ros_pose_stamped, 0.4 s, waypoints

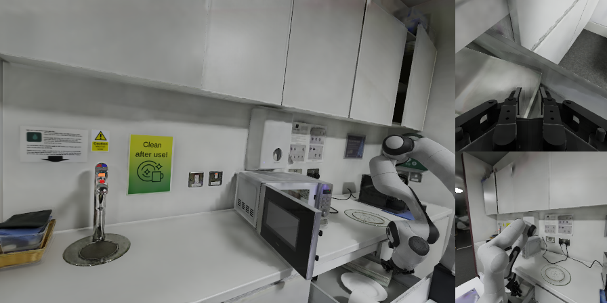R 224 29 -130, 39 -56 -73, -82 -57 -1, 24. Camera -194 1327 489, 84 -53 -10, -52 -85 10
pose: {position: {x: 0.2238, y: 0.0285, z: -0.1303}, orientation: {x: 0.823, y: -0.434, z: 0.327, w: 0.167}}
gripper: {position: 0.0237}

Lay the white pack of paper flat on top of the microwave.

pose: {position: {x: 0.2098, y: 0.0294, z: -0.1330}, orientation: {x: 0.819, y: -0.455, z: 0.305, w: 0.172}}
gripper: {position: 0.0241}
